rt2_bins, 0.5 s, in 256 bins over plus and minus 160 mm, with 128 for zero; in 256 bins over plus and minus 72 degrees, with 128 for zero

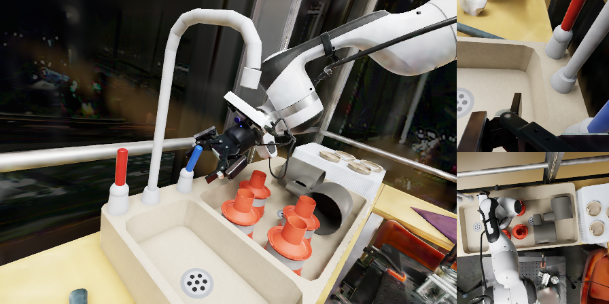R 688 269 194, 13 80 -58, 98 -1 20, 91. Camera 313 576 428, 64 -69 -34, -66 -72 23

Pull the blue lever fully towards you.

0 121 127 121 128 122 128 1
